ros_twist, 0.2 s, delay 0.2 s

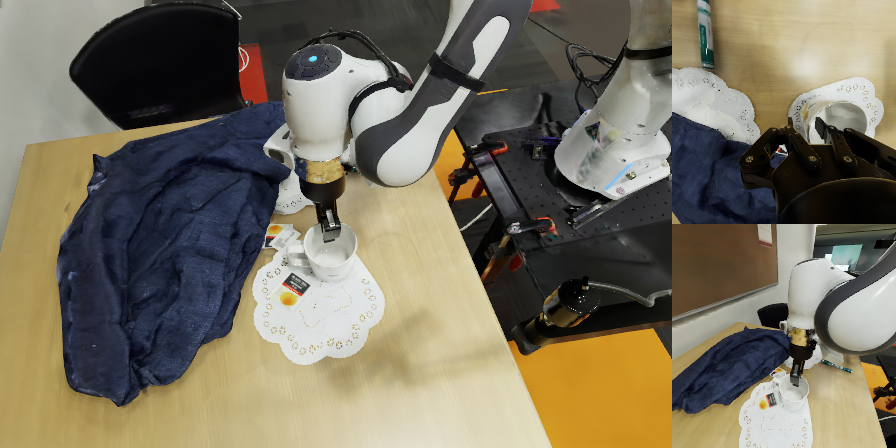R 563 23 69, -1 7 -100, 0 100 7, 44. Camera 643 422 731, -13 -51 -85, -97 24 0

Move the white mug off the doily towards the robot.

twist: {linear: {x: -0.001, y: 0.002, z: 0.000}, angular: {x: 0.00, y: 0.01, z: -0.01}}
gripper: {position: 0.001}
